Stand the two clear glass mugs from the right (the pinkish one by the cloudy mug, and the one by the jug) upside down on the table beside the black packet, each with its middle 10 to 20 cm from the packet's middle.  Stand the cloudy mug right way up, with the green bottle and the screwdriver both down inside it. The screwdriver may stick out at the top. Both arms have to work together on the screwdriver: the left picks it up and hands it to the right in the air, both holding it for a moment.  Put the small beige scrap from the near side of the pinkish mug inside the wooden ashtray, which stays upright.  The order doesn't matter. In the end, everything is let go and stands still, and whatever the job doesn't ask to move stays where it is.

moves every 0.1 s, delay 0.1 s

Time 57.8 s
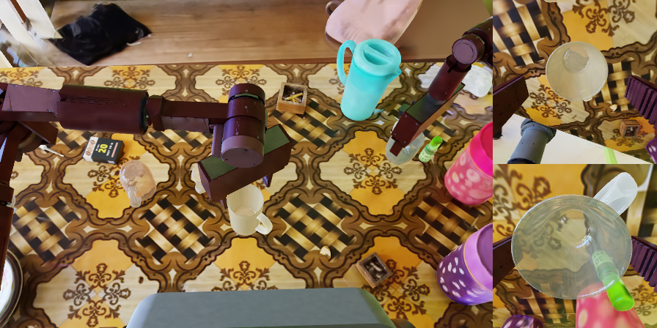C561 R600707383500600500574500567092e662627316 L500685335499600501586500550091e410610332

R500503500
R500501500500501500494
R500501500500501500494
R500500500500500500489
R500500500500500500489
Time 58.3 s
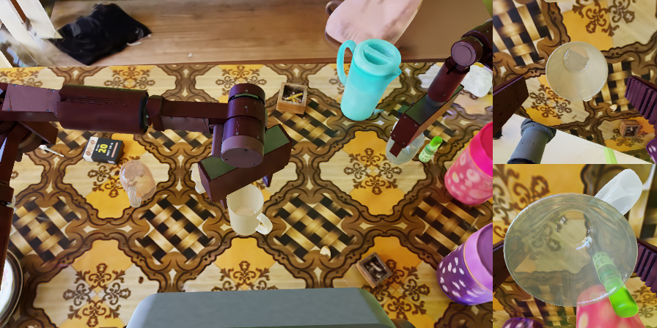C561 R600708383501600500574500567085e662627316 L500685335499600501586500550091e410610332

R500500500500500500489
R500500500500500500489
R500500500500500500489
R500500500500500500489
R500500500500500500494
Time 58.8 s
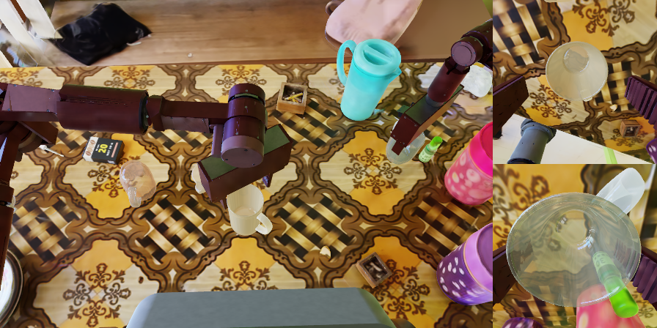C561 R600708383501600500574500567072e662627316 L500685335499600501586500550091e410610332

R500500500500500500494
R500494500500500500494
R500488500500500500504
R500487499
R500488500
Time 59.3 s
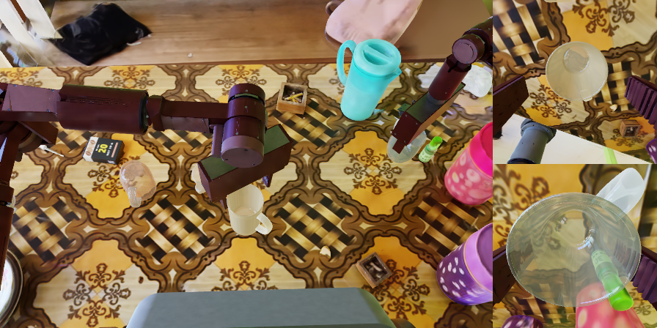C561 R600706383501600500574500567072e662626316 L500685335499600501586500550091e410610332

R500494500
hold
hold
hold
L501500498498501499500e498502500
L503500493494502495500e489507502
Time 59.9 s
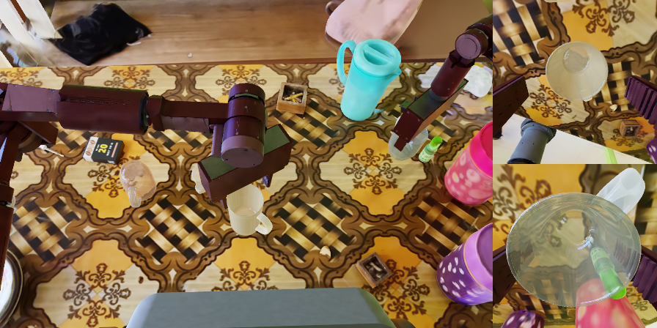C561 R600704383501600500574500567072e662626316 L500685335500600500587500550091e409610332

L506499486488504489500e478515503
L509496482483505483500e468523502
L510489481481504478500e459530500
L511480484480504473500e452535497
L510471490481502468500e448539492
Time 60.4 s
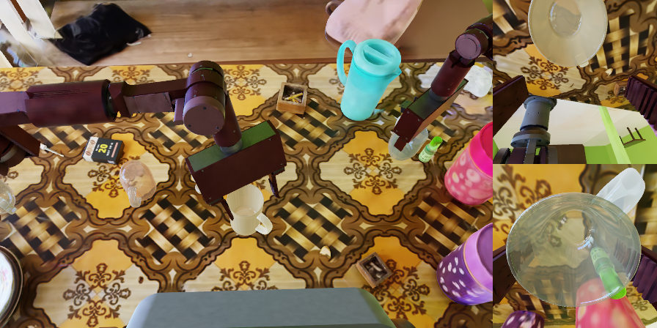C561 R600704383501600500574500567072e662626316 L505681327529592473589484543091e394621332

L506462500483498464500e443542486
L499455513486495463500e442542479
L490451526489491463500e444540473
L481451537492486464500e445538467
L471455546495483468500e449533463
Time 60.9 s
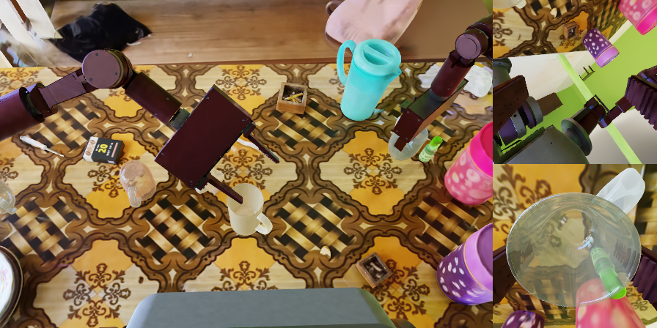C561 R600704383501600500574500567072e662626316 L505654334586537464552437558091e364643318

L462461551498481472500e454528461
L457467551500480477500e459522461
L456475546500481482500e466516464
L460483539501483487500e473511469
L468490529501487492500e481507476
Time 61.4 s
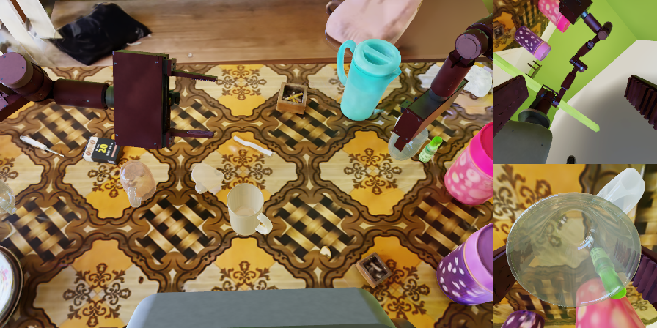C561 R600704383501600500574500567072e662626316 L485638357600500494504424565091e345654301

L480495516500493496500e489504486
L493499505500497498500e496502495
hold
hold
hold
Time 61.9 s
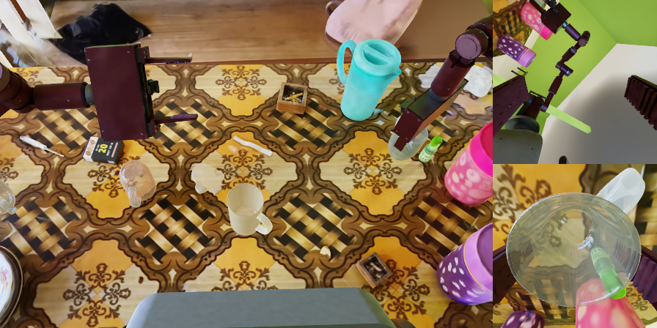C561 R600704383501600500574500567072e662626316 L478635363600494504493423564091e340656295

hold
R495500500500499501500e499500501
R480500499500497506500e498501502
R460499496500494512500e498503502
R442496493500492517500e496505503
R428490489500491522500e496506504
R418482485500491526500e496507504
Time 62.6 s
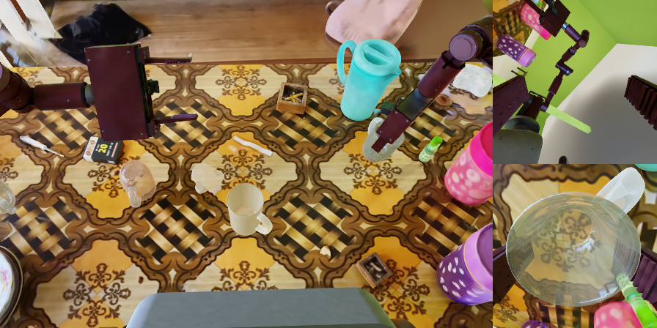C561 R580702380480598498566515574072e660627317 L478636363600494504493423564091e340656295

R411473482500491528500e495507505
R409462480500492531500e494508505
R412452478499495532500e495509504
R419443480498497532500e494509504
R428437483497499532500e494510505
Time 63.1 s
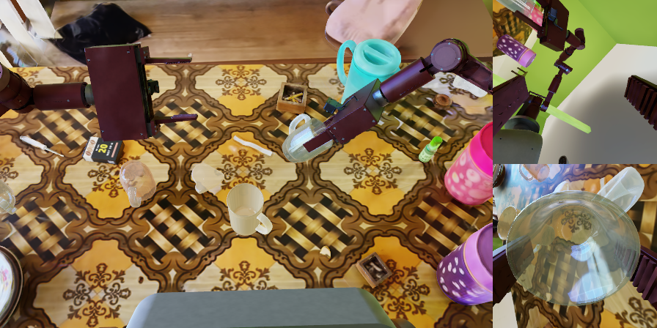C561 R528678366426567489533550580072e657631319 L478636363600494504493423564091e340656295

R440435487495502530500e494510504
R451437492494504527500e494509504
R462442497493505524500e495508504
R472449501493505521500e495508503
R480458505493506517500e496507503
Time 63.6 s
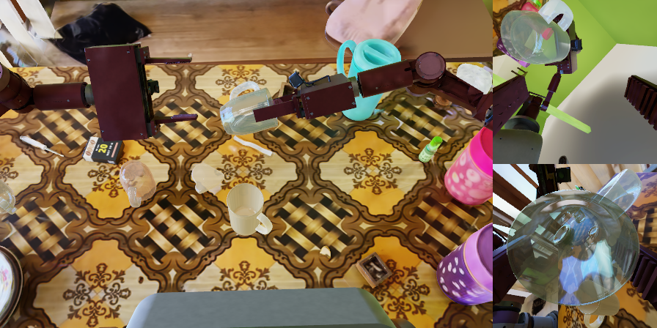C561 R503645362403522490509570571072e654636321 L478636363600494504493423564091e340656295

R487468506493505513500e497506502
R492478505495504509500e497504501
R495488503497502505500e499503501
R498496501e499501501
hold
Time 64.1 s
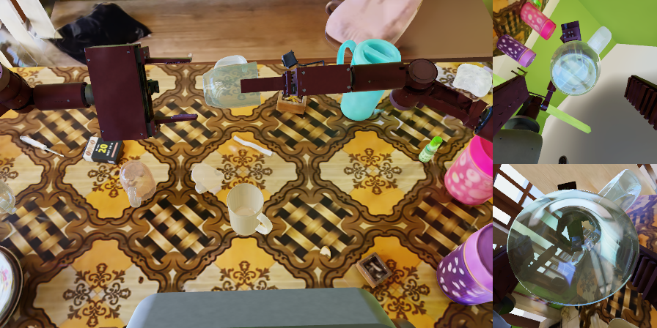C561 R499635364400507495502577564072e653638322 L478636363600494504493423564091e340656295

hold
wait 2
L506501500500498499500
L511502499500497498500
L508502498499498498500
Re498516499 L509501500e510519500
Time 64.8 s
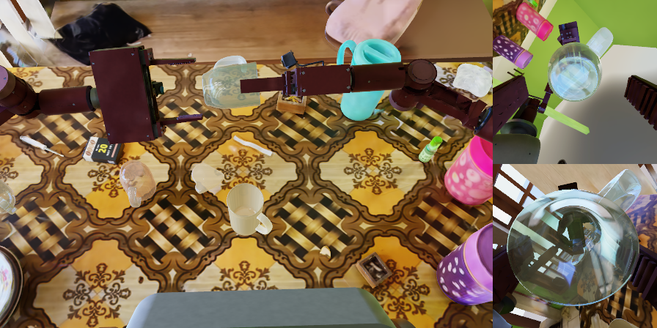C561 R499635364400507495502577564072e653638322 L480636363599492507490424564091e341657295

Re497521498 L512500501e514521504
L514500500
L514499500
L514498500
Re497518498 L514498500e511508507
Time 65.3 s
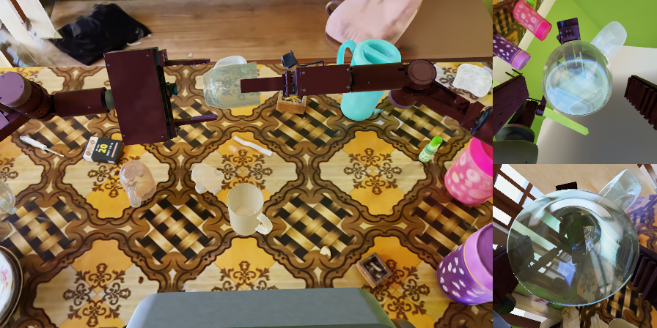C561 R499635364400507495502577564072e652642322 L487636363599491507489424564091e346663297

Re497518498 L514499500e512509506
L514499500
L513499501
L512499501
L508499500
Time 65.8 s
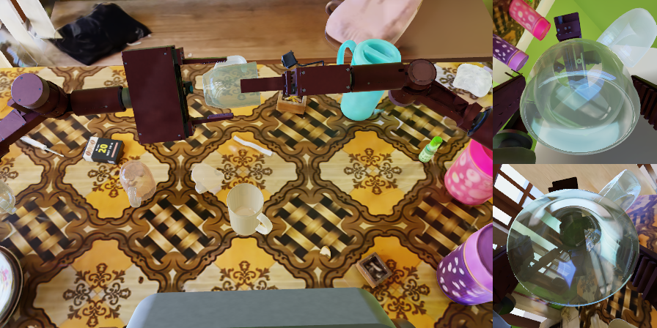C561 R499635364400507495502577564072e651646321 L495635363599491507489424564091e351664301

L506499500
Re498509499 L506499500
Re498508499 L503500500500500500494
L501500500500500500494
L500500500500500500489
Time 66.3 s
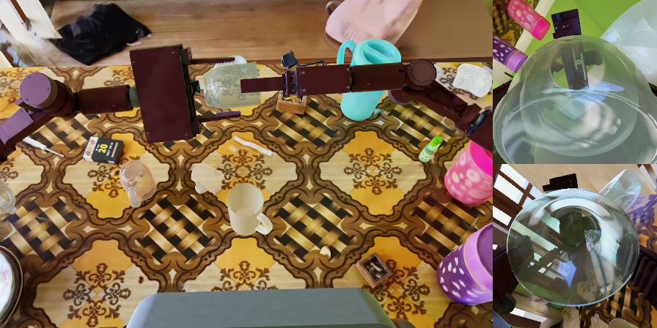C561 R499635364400507495502577564072e651648321 L497635363599491507489424564087e352664303

L500500500500500500489
L500500500500500500489
L500500500500500500489
L500500500500500500489
L500500500500500500494
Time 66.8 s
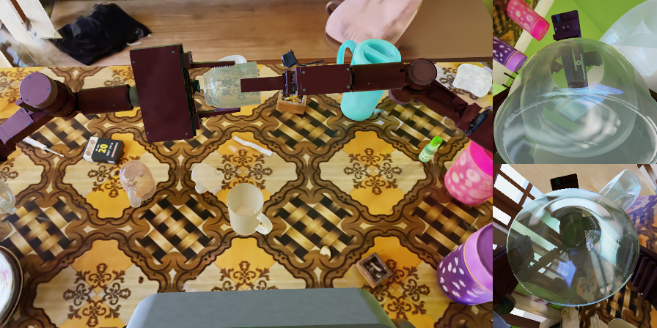C561 R499635364400507495502577564072e651648321 L497635364599491507488424564072e352664303

L500500500500500500494
R500500499500500500521 L500500500500500500494
R500500500500500500521 L500500500500500500504
R500500500500500500506
hold
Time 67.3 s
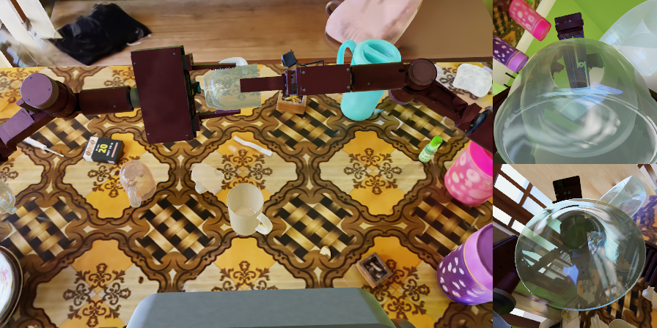C561 R499634364400507495502577564092e651648321 L497636363599492507489424564072e352664303

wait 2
R504495500 L496496500
R508491500 L492492500
R509490501 L491491500
R506494501 L495494500
R506493500 L494494500
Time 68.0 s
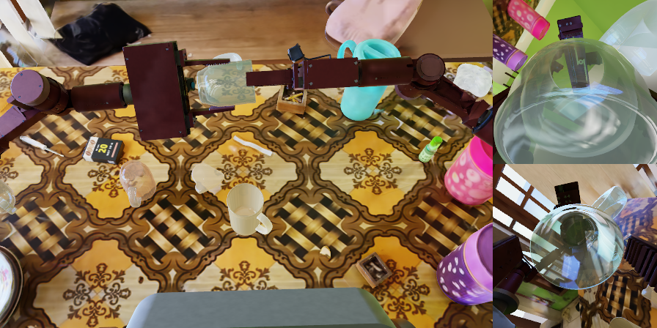C561 R502631365400507496502577564092e653647320 L494633364599492507489424564072e350662302

R508490500 L492492499
R509489500 L491491500
R505494500e501503498 L495494500
R501498500e499506499 L498498500
R500499500 Le502505499
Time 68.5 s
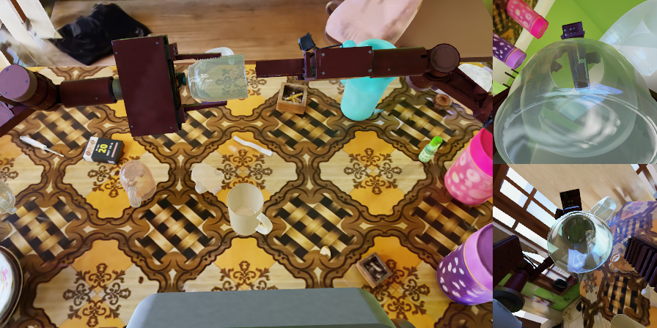C561 R505626365400506496502577564092e654645320 L491630363599492507489424564072e349661301

Le502505500
hold
hold
hold
hold
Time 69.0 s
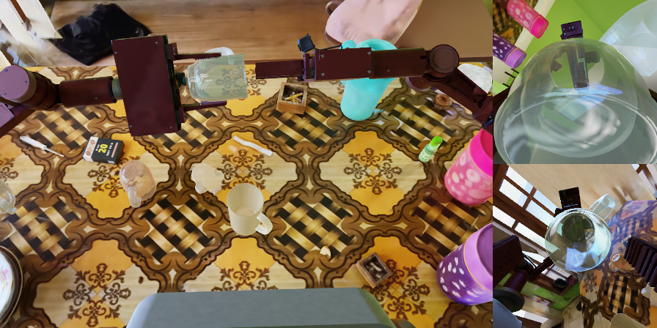C561 R505627365400506496502577564092e654646320 L491630363599492507489424564072e349662301

hold
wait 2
R501505500501500498500e501499499
R506518500504499493500e503495498
R513534502508498487500e506491497
R522549505510497481500e508487496
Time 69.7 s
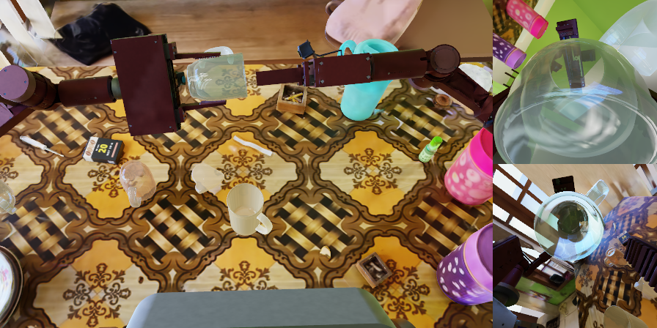C561 R507635365402517494508572569092e656644319 L491629363599492507489424564072e349662301

R535562508511497476500e510484494
R550572512511497471500e512482492
R567577517510497466500e512480492
R585575520508498464500e513479490
R600568520506500463500e513479488
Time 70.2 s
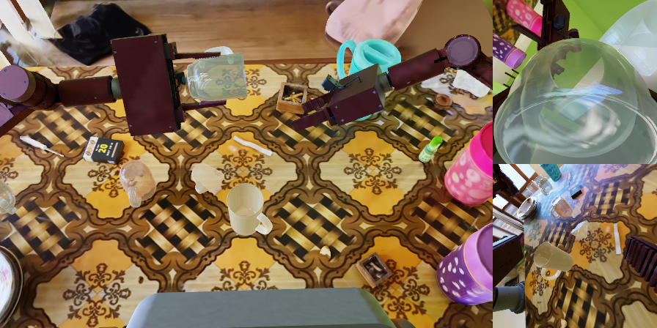C561 R538674373427569497537542583092e661635315 L491629363599492507489424564072e349662301

R611557518503501463500e513480488
R616543514500503464500e511482488
R614529509498505467500e511484488
R604517503497505472500e510486488
R587508498497505477500e508489489
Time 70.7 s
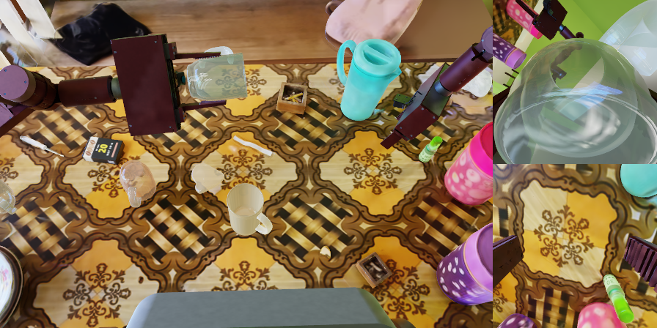C561 R598697381484599501558509581092e667626310 L491629363599492507489424564072e349662301

R564502496498505483500e506492492
R537499497499503490500e503495495
R513499499499501497500e501498499
hold
hold
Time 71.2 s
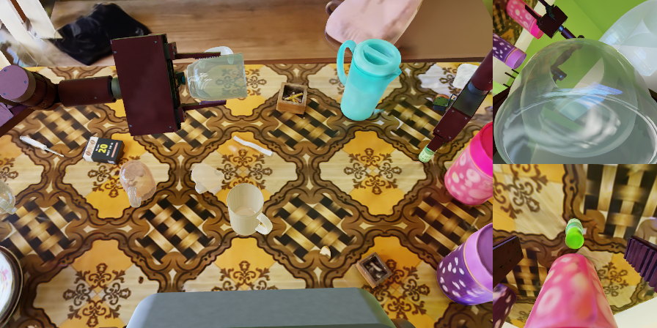C561 R616697381501600500562500578092e670623307 L491629363599492507489424564072e349662302

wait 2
L504508499501501503500e502497503
L514529499503504510500e507491511
L523555498506508519500e515483521
L524580499508511527500e522475528
L514600504509513535500e528466532
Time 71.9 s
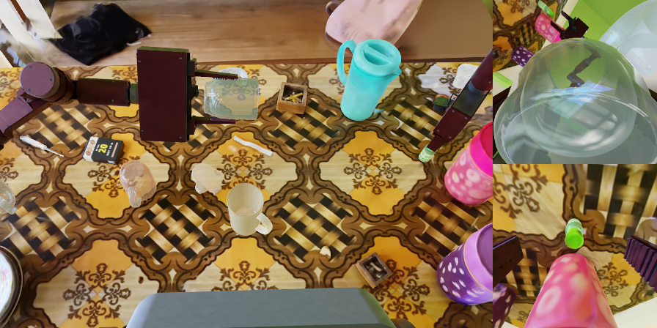C561 R616697381501600500562500578092e670623307 L497648363599513498511421560072e354656308

L494610513511513542500e532459534
L468609524512512547500e535454531
L441595537512510549500e537451527
L419571548512507549500e536451522
L409542553511503546500e533455516
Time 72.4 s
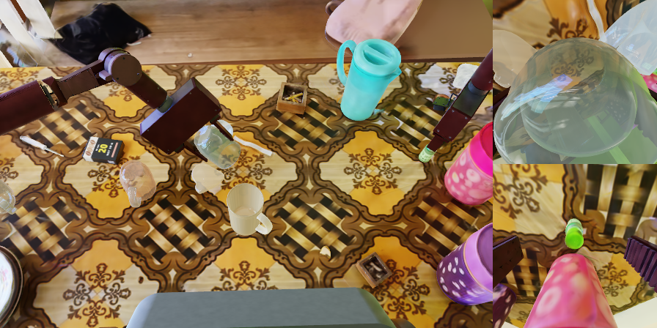C561 R616697381501600500562500578092e670623307 L474707377545589489585462537072e371633324

L412516550510501539500e528461510
L429499540508499530500e521470506
L458493524505499518500e512482503
L485496508502500506500e504493501
L497499501
